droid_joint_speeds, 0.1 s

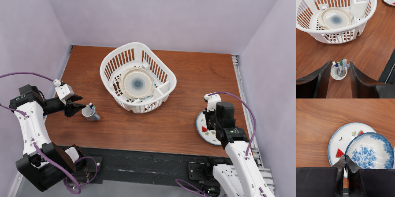R joints 6 45 31 -32 4 -12, 228 -298 120, 69 1 -72, 22 -96 19, 5. L joints 37 64 55 -75 70 89, 225 293 224, 59 -73 -34, -80 -59 -11, 40. Camera -122 -12 906, 49 2 -87, 7 -100 1

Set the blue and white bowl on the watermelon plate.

[-0.24, -0.10, -0.21, 0.15, -0.17, -0.14, 1.00, 0.00, 0.00, 0.00, 0.00, 0.00, 0.00, 0.54]
